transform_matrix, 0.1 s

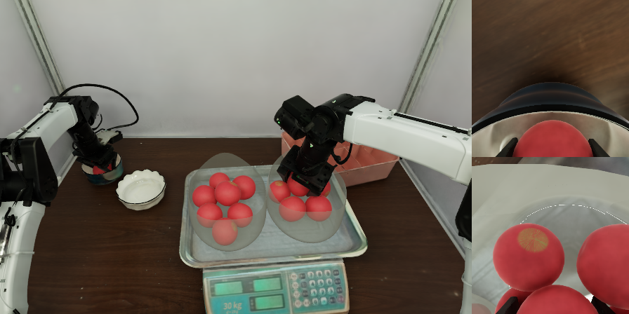R 345 -139 152, 29 7 -96, -54 -81 -22, 59. L 536 414 35, 15 -9 -98, -39 -92 2, 56. Camera -162 14 657, 77 -1 -64, -1 -100 0
right matrix: 0.792 -0.539 0.286 0.345 -0.578 -0.813 0.068 -0.139 0.196 -0.219 -0.956 0.152; gripper: 0.059
left matrix: 0.907 -0.393 0.153 0.536 -0.384 -0.920 -0.085 0.414 0.174 0.019 -0.984 0.035; gripper: 0.056

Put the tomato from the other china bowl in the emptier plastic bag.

right matrix: 0.794 -0.542 0.275 0.336 -0.578 -0.814 0.066 -0.143 0.188 -0.212 -0.959 0.185; gripper: 0.060
left matrix: 0.887 -0.392 0.244 0.540 -0.385 -0.920 -0.079 0.415 0.256 -0.024 -0.966 0.079; gripper: 0.054
